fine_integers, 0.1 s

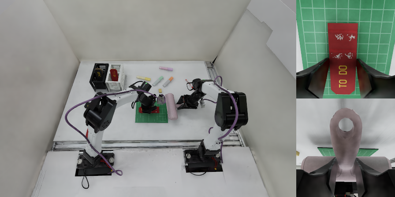R 307 -213 56, -2 34 -94, -100 -3 1, 29. L 312 -18 22, -3 -55 -83, -100 4 1, 49. Camera -110 19 852, 52 -3 -85, -4 -100 0
30701,-21258,5600,-20624,20099,3702,2946,31155,-1761,2242,18457,-19121,5422,4904

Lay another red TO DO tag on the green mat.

30719,-21243,5628,-20620,20084,3685,0,31148,-1768,2242,18453,-19119,5421,4119
